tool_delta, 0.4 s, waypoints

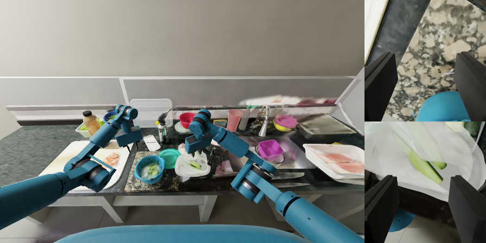R 90 572 483, -2 99 16, 90 -5 43, 38. L -314 625 561, 0 100 0, 85 0 52, 43. Base. Camera 763, 1 58 81, 100 -1 0

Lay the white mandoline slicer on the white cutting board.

R500500500500500500499 L500500500500500500501 B520498500
